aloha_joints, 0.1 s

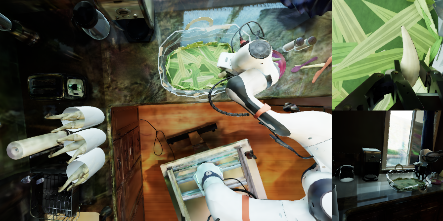R joints -83 61 69 -107 -64 115 -89, 555 -257 250, -3 1 -100, -98 -19 3, 30. Camera 490 51 1066, -4 9 -100, -31 -95 -7
[-1.452, 1.058, 1.200, -1.865, -1.125, 2.013, -1.554, 0.34]

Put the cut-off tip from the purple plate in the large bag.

[-1.414, 1.088, 1.162, -1.832, -1.155, 2.060, -1.531, 0.00]
